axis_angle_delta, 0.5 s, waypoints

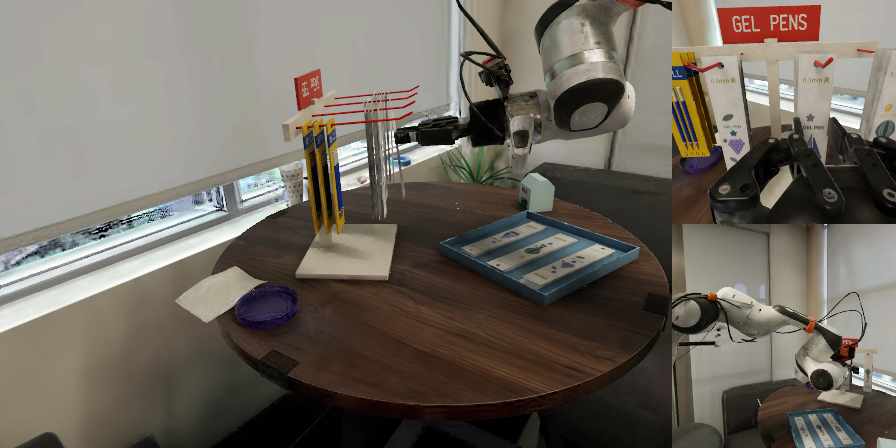R 776 -1 208, 84 53 -10, 53 -85 -3, 32. Camera 302 626 386, 67 -63 -39, -71 -70 -9

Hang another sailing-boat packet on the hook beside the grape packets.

position: 1.4 0.8 0.0; rotation: 0.33 -0.93 0.17 5.8; gripper: 0.0
